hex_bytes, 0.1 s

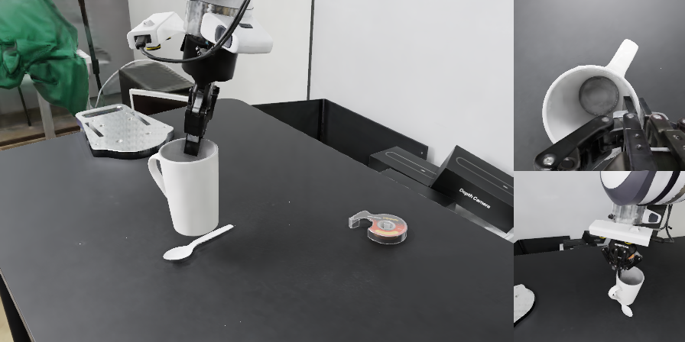R -96 356 745, -23 97 -4, 6 5 100, 7. Camera 521, 0 47 88, 100 0 0

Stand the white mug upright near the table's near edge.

87684E8317EF80E855FFF
